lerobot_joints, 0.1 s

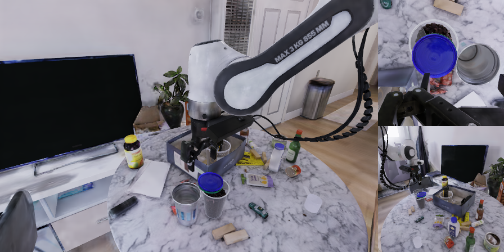R joints 16 24 9 -106 -6 130 33, 585 262 229, 0 0 -100, 9 100 0, 88. Camera 291 609 589, 64 -63 -45, -70 -71 -1
{"j1.pos": 15.8, "j2.pos": 23.6, "j3.pos": 9.1, "j4.pos": -105.7, "j5.pos": -6.3, "j6.pos": 130.5, "j7.pos": 32.7, "grip.pos": 100}

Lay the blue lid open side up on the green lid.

{"done": true}
